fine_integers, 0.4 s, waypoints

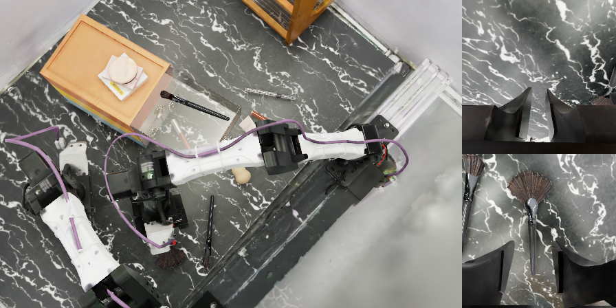R 221 173 66, -46 42 -78, 53 84 14, 56. L 369 269 94, 13 -11 -99, -65 -76 0, 20. Camera 46 119 1264, 14 -15 -98, -71 -70 0
22130,17346,6596,-6408,-24303,-4104,5573,36857,26947,9412,28805,-10680,2444,1966

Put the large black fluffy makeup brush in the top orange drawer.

21721,17580,5932,-5998,-24085,-4269,5606,36768,27140,9012,28906,-10590,2241,1898
